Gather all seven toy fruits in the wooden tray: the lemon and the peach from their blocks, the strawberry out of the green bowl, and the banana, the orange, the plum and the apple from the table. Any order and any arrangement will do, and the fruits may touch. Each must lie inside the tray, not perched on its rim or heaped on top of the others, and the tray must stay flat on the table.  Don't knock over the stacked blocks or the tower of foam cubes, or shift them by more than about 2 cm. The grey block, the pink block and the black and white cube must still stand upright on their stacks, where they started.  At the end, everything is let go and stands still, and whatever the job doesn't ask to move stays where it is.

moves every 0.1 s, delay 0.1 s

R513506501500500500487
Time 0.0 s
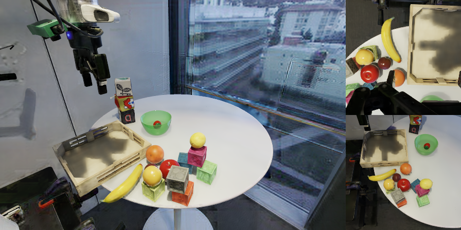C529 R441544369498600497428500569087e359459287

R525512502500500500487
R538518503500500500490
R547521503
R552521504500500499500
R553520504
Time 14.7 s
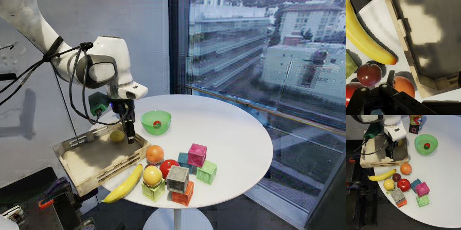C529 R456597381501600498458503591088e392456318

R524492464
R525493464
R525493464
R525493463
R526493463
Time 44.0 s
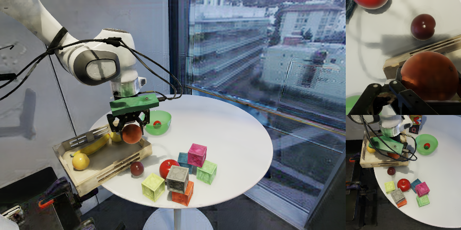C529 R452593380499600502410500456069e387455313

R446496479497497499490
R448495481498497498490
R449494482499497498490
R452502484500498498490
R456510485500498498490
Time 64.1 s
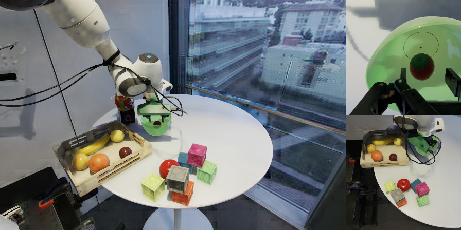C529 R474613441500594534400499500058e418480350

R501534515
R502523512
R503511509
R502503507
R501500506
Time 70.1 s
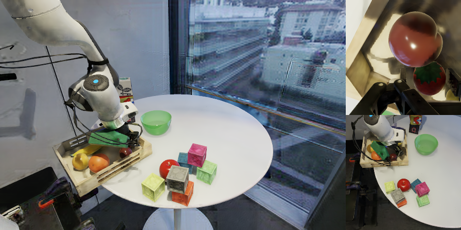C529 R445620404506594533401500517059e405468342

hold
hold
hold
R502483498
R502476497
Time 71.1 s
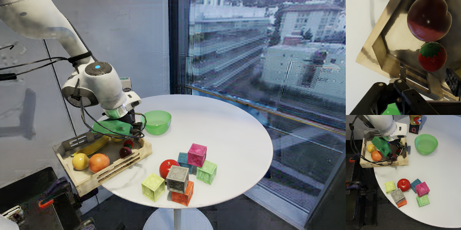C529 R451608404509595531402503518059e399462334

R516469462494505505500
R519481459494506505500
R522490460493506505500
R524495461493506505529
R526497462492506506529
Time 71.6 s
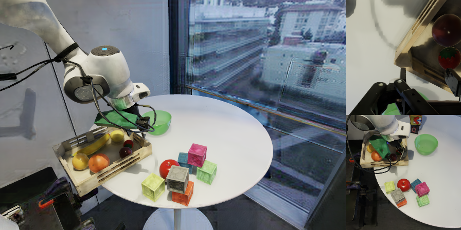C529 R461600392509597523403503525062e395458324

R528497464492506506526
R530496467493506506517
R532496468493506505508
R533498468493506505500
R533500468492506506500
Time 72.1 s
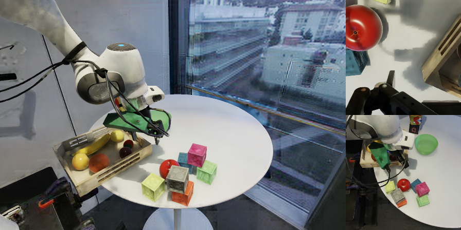C529 R473599380508599514405503532088e398458321

R534502468492506506500
R533503470492506506500
R530503474493505506500
R525503478493504505500
R517503485495503505500
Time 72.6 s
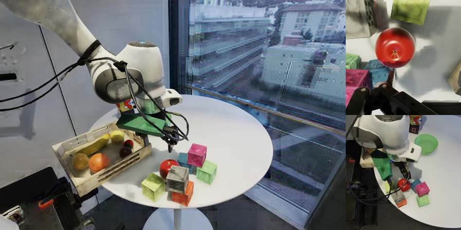C529 R485599369505600506408502538088e402459321

R513503488496502504500
R511502489496502504500
R510501488496502504500
R510501488496502504500
R509501489497502504500
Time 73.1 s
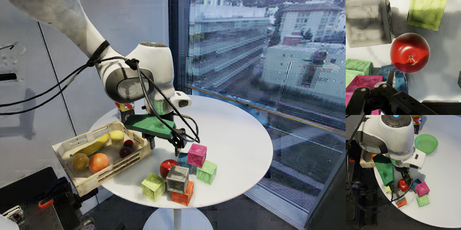C529 R489599366504600503409502540088e405460322

R508501489497502504500
R508501489497501504500
R507501490497501504500
R505501492497501504500
R503501494498501504500
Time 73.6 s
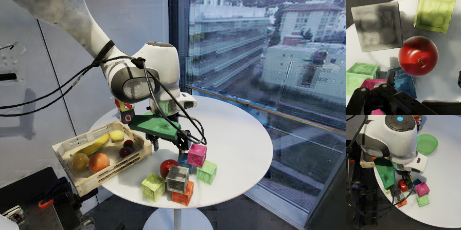C529 R492599364503600502409502542088e407461323

R501501495498500503500
R500501496498500503500
R500500496498500503500
R500500496498500503500
R500500497
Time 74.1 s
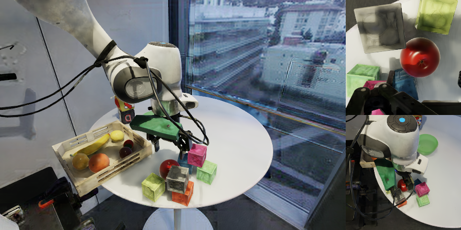C529 R492599363501600500409501542088e407461323

R500500498
hold
hold
hold
hold
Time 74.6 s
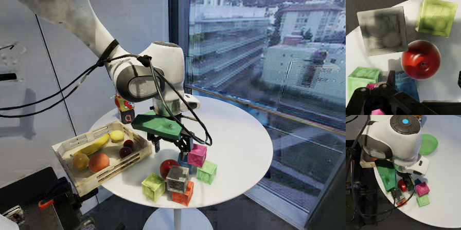C529 R492599362500600499409500542088e408462323

hold
hold
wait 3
R500513499
R499526499
R500539499
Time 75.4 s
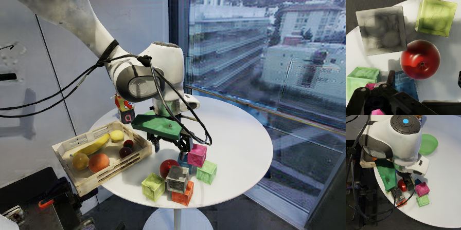C529 R492601362499600499409500542088e409463325

R501547501
R502550503
R502550505503500499500
R502536505504500499500
R504522505504500499500
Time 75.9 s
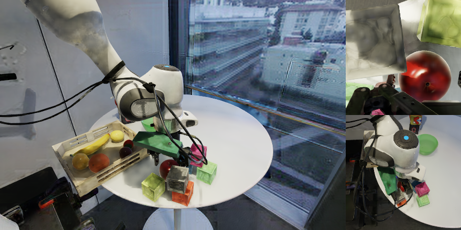C529 R491618361498600496409500542088e416468330

R506509504504500498500
R507502505504500498500
R505499505504500498500
R504500504504500499500
R503501502503500499460
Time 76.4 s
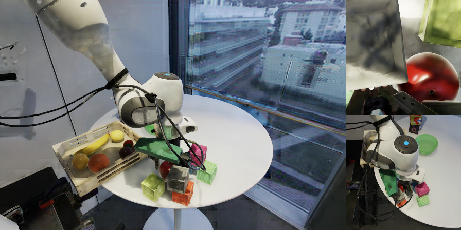C529 R492619362499600498409500542088e418469332

R501501501502500499460
R500501500501500499460
R498502500500500500460
R490480498500500500460
R482457495500500500460
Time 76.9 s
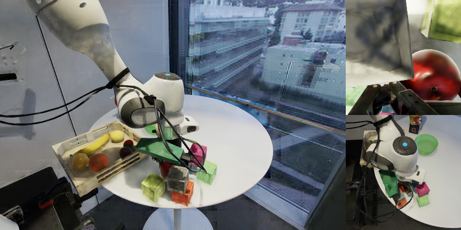C529 R493618363500600500409500542069e416468330

R469438498500502500460
R456423500499504501490
R458437499498504501490
R454451502498506501490
R452466503498508501490
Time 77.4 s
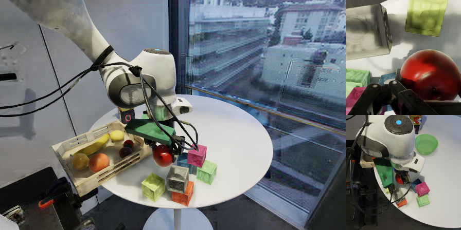C529 R484599366501600503411500545069e404460322

R460479501497508502490
R458486505496509502490
R457489510496510501490
R453492514496512501490
R450493517497512501490
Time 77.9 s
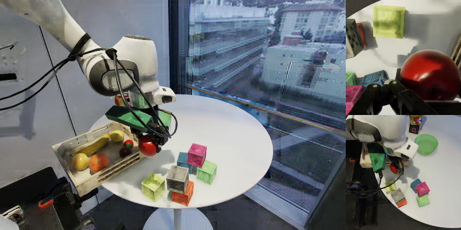C529 R473596371500600502415499553069e396457318

R450495517497513500490
R451496516497513500490
R453498516497513499490
R454499517497513499490
R455500517498513499490
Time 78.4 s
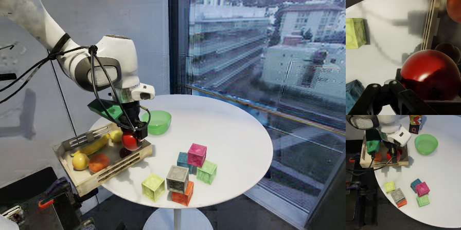C529 R456596381498600501423498564069e391456317

R456501518498513498490
R457502518498513498490
R457502518499514498490
R457502518499514498490
R457501518499514498490
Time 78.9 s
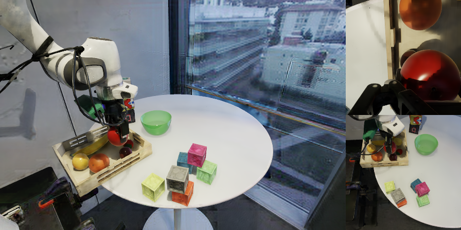C529 R440599390498600501433498574069e388456318

R462508516499512498490
R467515513499511498490
R478526507499508498490
R488532502498506499490
R495534499498504499490
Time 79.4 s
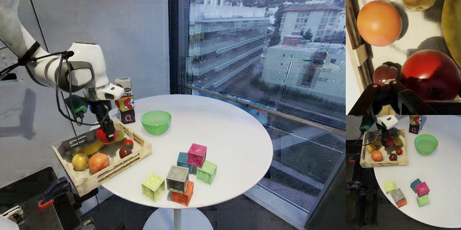C529 R429604395499600501441498581069e388457322

R499526498498503499490
R500522498
R501517498
R501515499
R502513499
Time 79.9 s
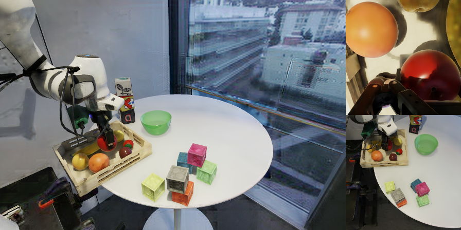C529 R428612395498600501442498581069e392459328

R502512499
R502512499
R503512499
R503511499
R503508499
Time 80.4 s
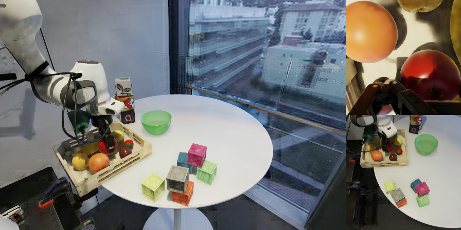C529 R428616395499600501442498581069e395460331

R503505500
R503503500
R503501500
R503502500498501498519
R503502500498501498519
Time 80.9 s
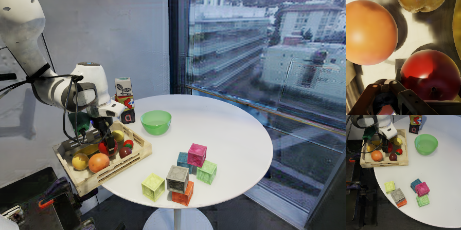C529 R428617395499600501442498581069e396461333

R502502500498501499519
R500501500499501500512
hold
hold
hold
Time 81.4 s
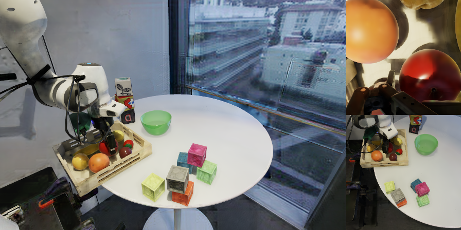C529 R429618395500600500442500582088e395461332

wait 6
R499475499
R500450499
R500427500
R498412500
R495406498
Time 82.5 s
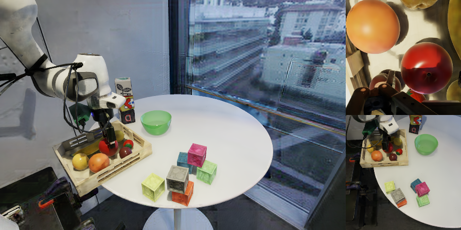C529 R430604396500600498444502583088e389458324

R494407496
R493435496
R493462497502498501500
R493487497502498501500
R493501499501498502500
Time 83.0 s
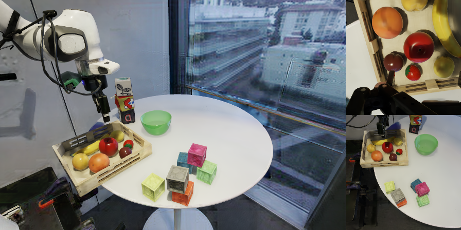C529 R430580395502600499444502583088e377454307

R493505499501498502500
R493505500501498502500
R495504501
R498502501
hold
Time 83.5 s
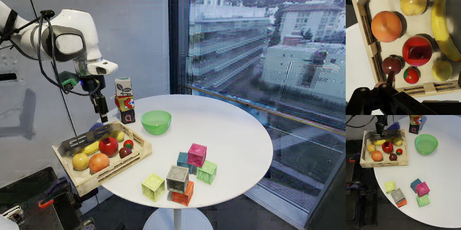C529 R428581394500600499443501582088e376454306

R503500501
R504500501
R503500501
R502500501
hold
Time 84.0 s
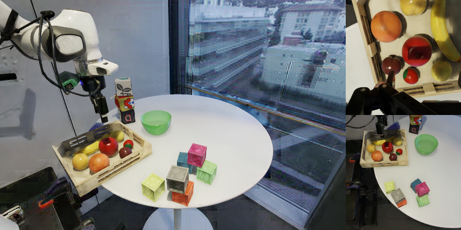C529 R428581394500600499443500582088e376454306

hold
hold
hold
hold
hold
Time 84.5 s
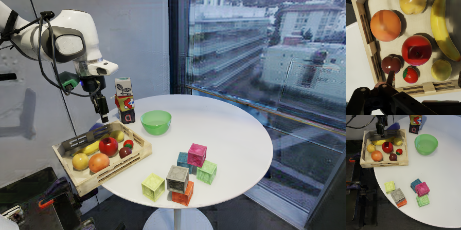C529 R428581395500600500443500582088e376454306

hold
hold
hold
hold
hold
